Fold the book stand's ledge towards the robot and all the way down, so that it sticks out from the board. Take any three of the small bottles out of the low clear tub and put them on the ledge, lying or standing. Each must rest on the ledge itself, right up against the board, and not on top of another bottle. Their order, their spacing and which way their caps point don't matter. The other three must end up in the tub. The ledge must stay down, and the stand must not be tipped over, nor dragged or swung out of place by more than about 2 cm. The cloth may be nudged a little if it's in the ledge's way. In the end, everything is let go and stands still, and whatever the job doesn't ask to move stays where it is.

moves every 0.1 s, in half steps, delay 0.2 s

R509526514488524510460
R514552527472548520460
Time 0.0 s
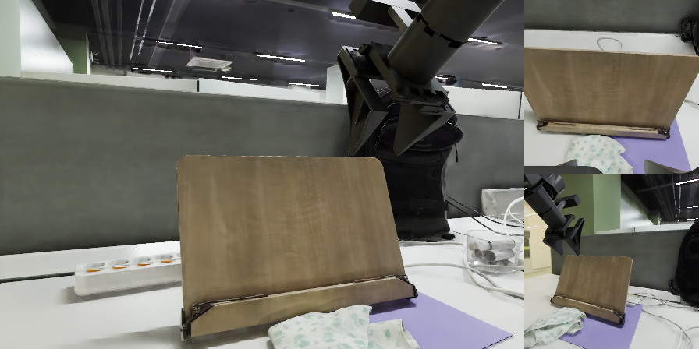C506 R535505364468565569590499543074

R519578539459568528467
R527594545451582532488
R528592544453586534508
R527584540454588535500
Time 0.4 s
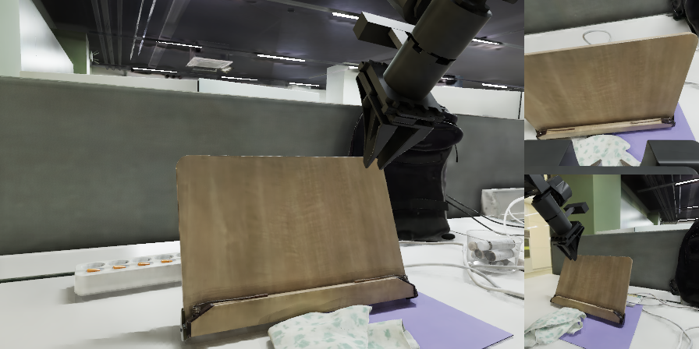C506 R537514369477573564597514519030

R526582538454590535500
R526586535452590536500
R525590531449590536500
R526592528449590536500
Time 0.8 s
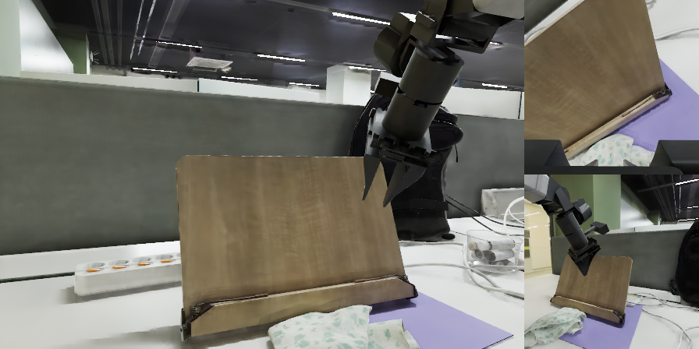C506 R541527376490583554592529473028

R523590528449588536500
R519588526448588537500
R511590527454578535500
R504592527457570533500
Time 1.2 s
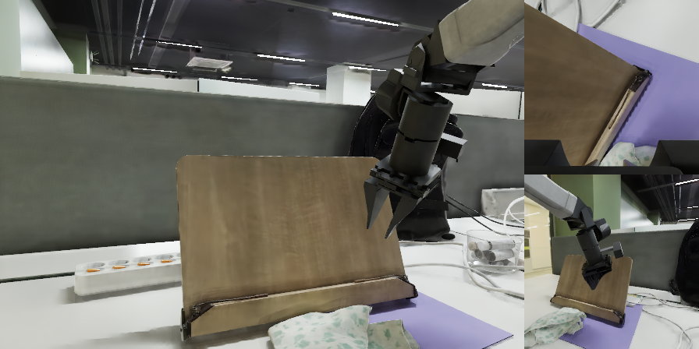C506 R546542384496594535562530427028

R492582522469548522500
R484570521479530515500
R486544511488516510500
R489522509495508507500
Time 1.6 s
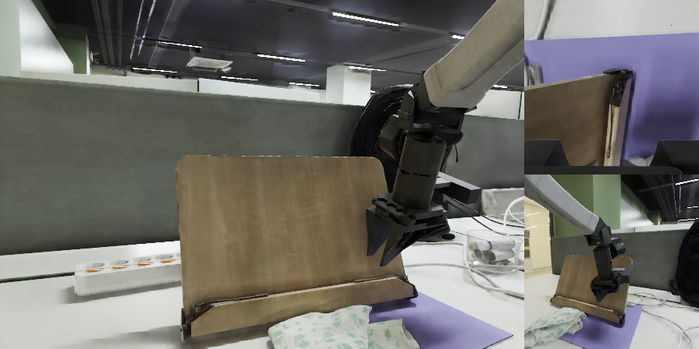C506 R546553388494597522540523411028

R493512504497506505500
R493510501498504504500
R494510499
R494510499
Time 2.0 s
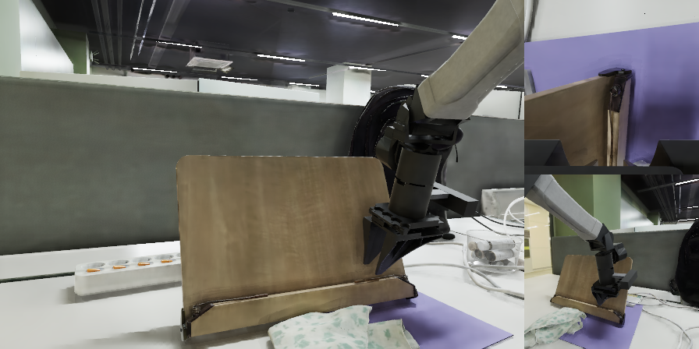C506 R546554389494597523538523410028

R496510495
R498512494
R499510496
R499510496
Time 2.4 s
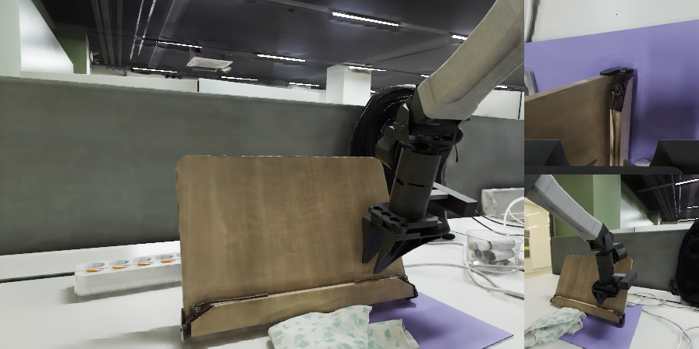C506 R545554390492597523536524410028

R502506496
R502504496
hold
hold
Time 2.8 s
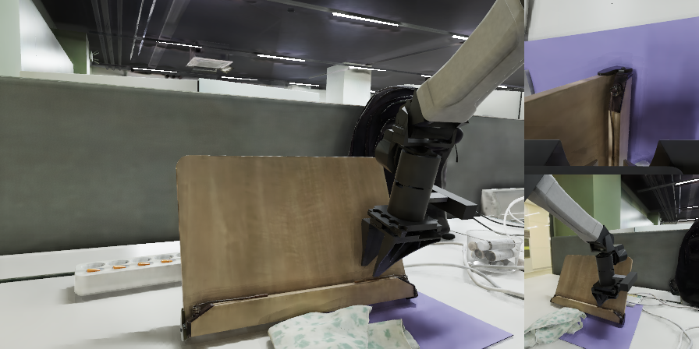C506 R545555389492597522536523410028

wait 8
R500506500
R500514500
R502520499
R501524502
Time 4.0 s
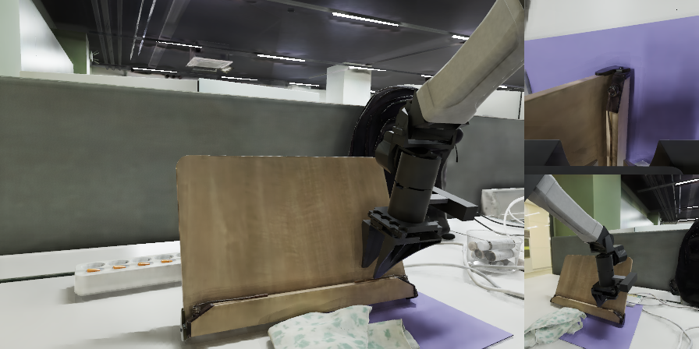C506 R545556389492597521536522410028

R500518503
R499518506
R501516504
R500518503
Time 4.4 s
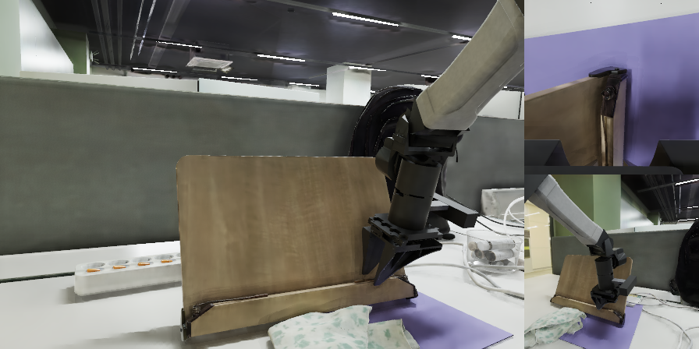C506 R545559388492597521536522409028

R500520500
R500520500
R501518502
R501514504
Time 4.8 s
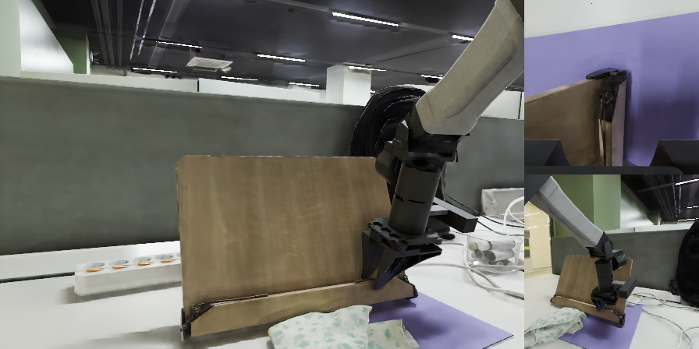C506 R545561388492597521536522410028

R501508504
R500506503
R500504503
R500504503
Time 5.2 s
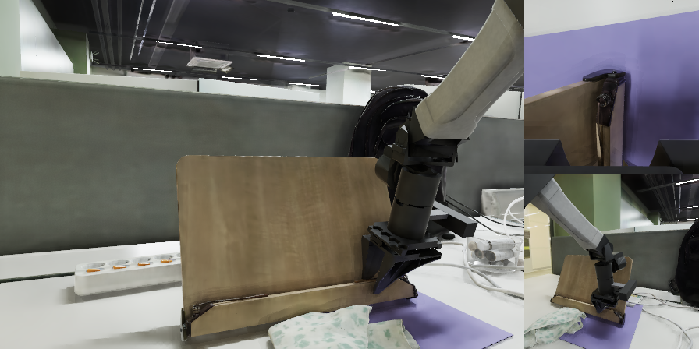C506 R545562388492597521536523410028

R500504503
R500504503
R500504503
R500504503
R500504503
R500504503
R500504503
hold
R502502496
R504502492
R507502487
R508502481
R509498477
R511500473
R513500469
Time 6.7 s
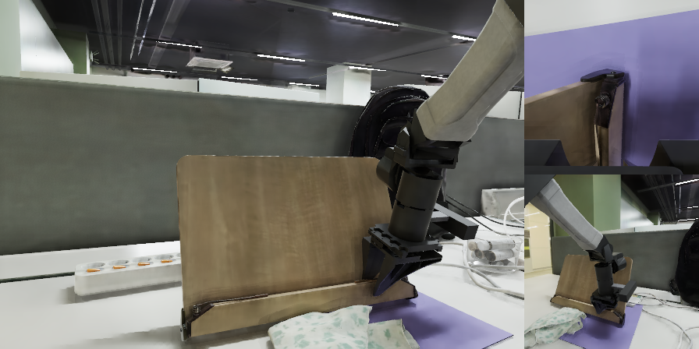C506 R545563388491597523536524410028

R515502465495500497500
R517502458492500496500
R519504454491500495500
R518506452489500496500
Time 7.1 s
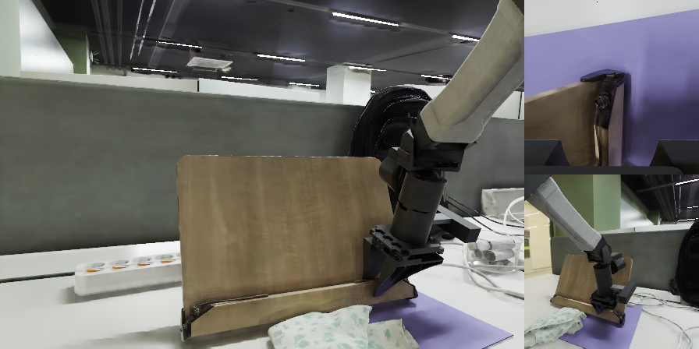C506 R545563388490596526536527411028

R519510451488500494500
R520514448485500494500
R520516445485500494500
R520516445484500493500
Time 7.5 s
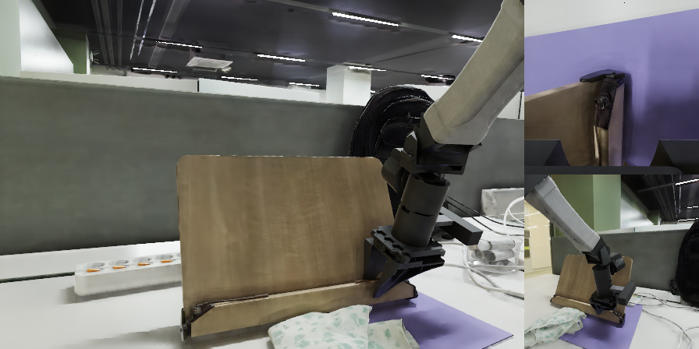C506 R545563388489595528535530412028

R521516447481500492500
R521514447481500492500
R520514445481500492500
R520514445481500492500
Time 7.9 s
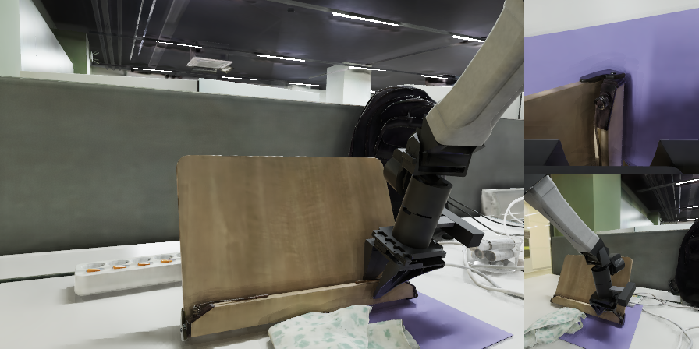C506 R545564388488595529535532412028

R520514445480500491500
R520514448480500491500
R519512451481500492500
R518512452481500492500
R516510459482500494500
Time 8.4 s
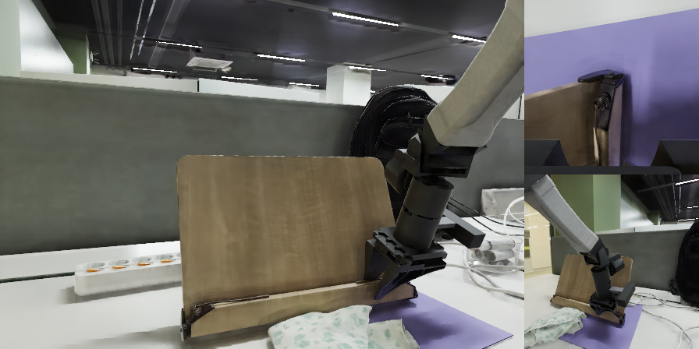C506 R546564387489595529536532412029

R510506471486500496500
R505506478489500496500
R503504485493500498500
R501502489
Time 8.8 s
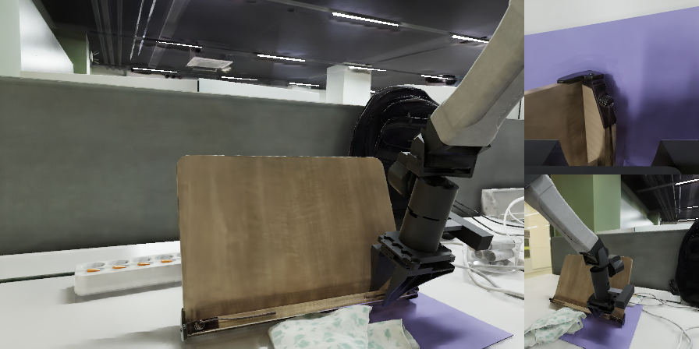C506 R548565383491597524536526410029

R501502489
R501502489
R501502489
R502502490
R501502492
R501502492
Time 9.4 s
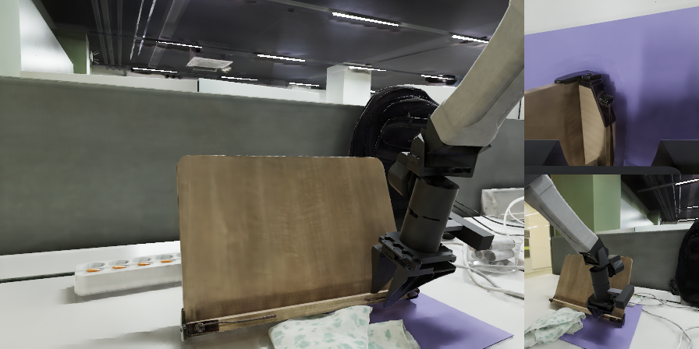C506 R548565383491597524536526410029

R501504492
R501504492
R501504492
R499504493
R501504492
R499508493
R499512493
R499510493
R499510493
R499510493
R499510493
R499510493
R499510493
R499510493
R501510494
R501510494
R501510494
R501510494
R501510494
R501510494
R497490497
R497472500
R498450501
R501430507
R525400508506498501500
R547374513513498503500
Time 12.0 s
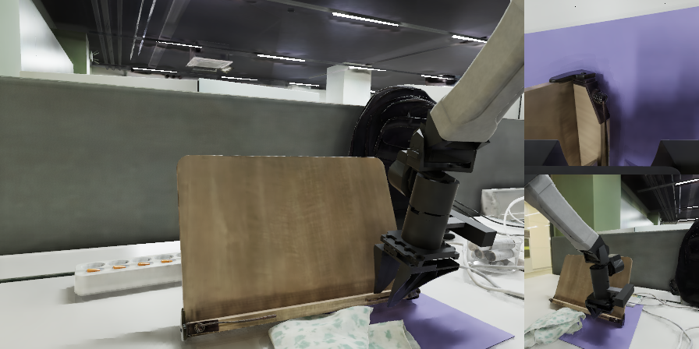C506 R550563377495599512537514408028

R575356557537490498510
R592348606559482490510
R616364635575466475507
R635382650581452463500
